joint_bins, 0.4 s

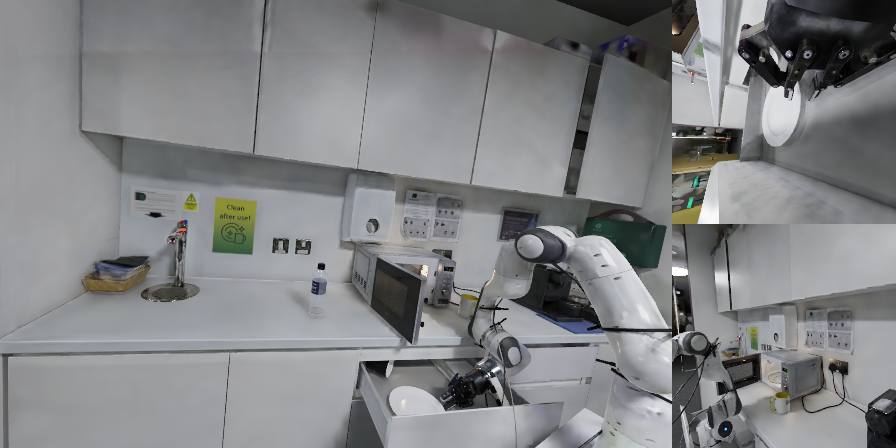R joints 5 34 -8 -145 105 118 -87, 395 143 -167, 26 80 -54, -16 -52 -84, 30. Camera -122 973 498, 86 -50 -10, -49 -86 12

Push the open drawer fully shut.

136 82 124 108 96 151 172 91
